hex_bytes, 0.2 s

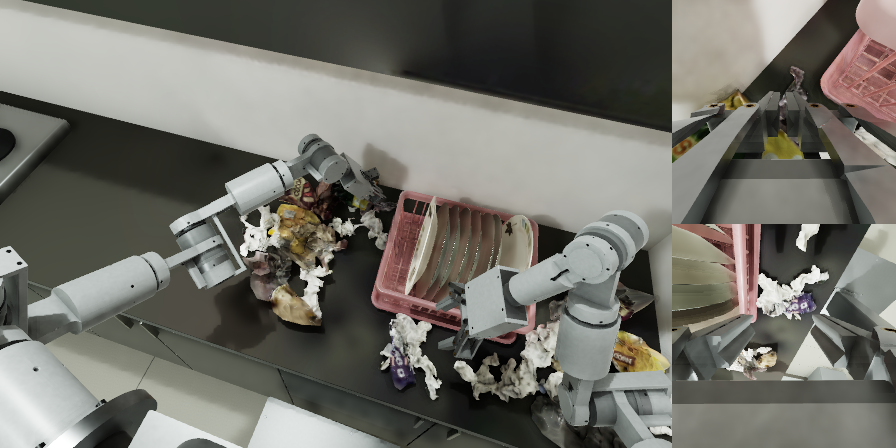R 208 771 278, -30 95 10, -6 8 -99, 62. L 123 923 718, 51 82 26, 37 7 -93, 7. Camera 981, 0 83 56, 100 0 0

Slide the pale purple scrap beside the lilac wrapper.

80080080080080080025F8AF84A634800800800D6E
